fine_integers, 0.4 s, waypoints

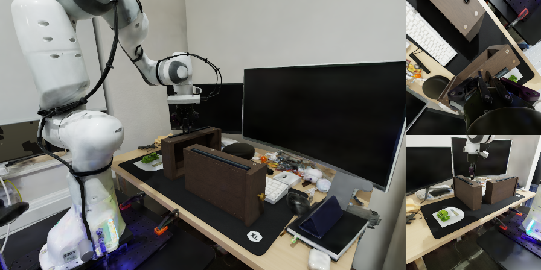R 472 104 224, 0 0 -100, -66 75 0, 20. Camera -164 -589 488, 70 65 -29, 67 -74 -3
47165,10359,22373,-11057,29387,38,2004

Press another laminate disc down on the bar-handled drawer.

46977,10087,23294,-11041,29399,-81,2000
